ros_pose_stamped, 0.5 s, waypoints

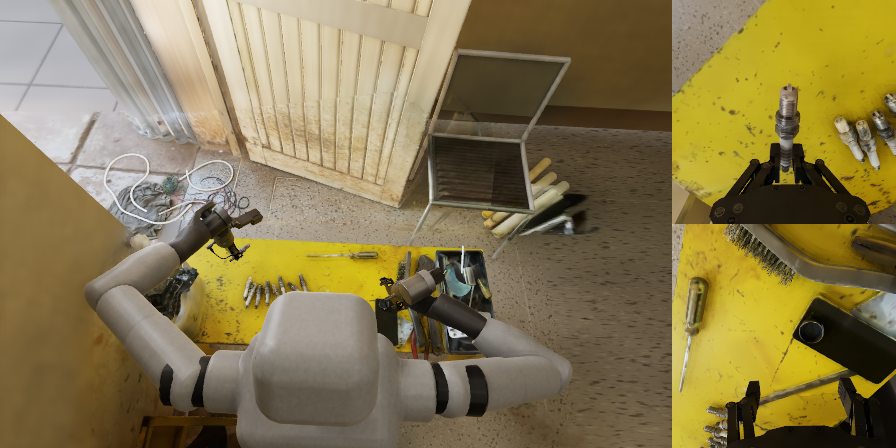R 285 -191 144, 19 11 -98, -85 -47 -22, 71. L 421 320 86, 1 1 -100, -67 -74 -2, 11. Camera -38 -11 1284, 44 -1 -90, 3 -100 2
right_pose: {position: {x: 0.2853, y: -0.1914, z: 0.1443}, orientation: {x: -0.857, y: 0.504, z: -0.054, w: 0.094}}
right_gripper: {position: 0.0711}
left_pose: {position: {x: 0.4210, y: 0.3200, z: 0.0862}, orientation: {x: -0.932, y: 0.362, z: -0.004, w: 0.007}}
left_gripper: {position: 0.0114}

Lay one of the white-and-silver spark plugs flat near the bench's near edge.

right_pose: {position: {x: 0.2853, y: -0.1915, z: 0.1443}, orientation: {x: -0.857, y: 0.503, z: -0.055, w: 0.094}}
right_gripper: {position: 0.0719}
left_pose: {position: {x: 0.3626, y: 0.2518, z: 0.0743}, orientation: {x: -0.990, y: 0.115, z: -0.063, w: -0.049}}
left_gripper: {position: 0.0000}
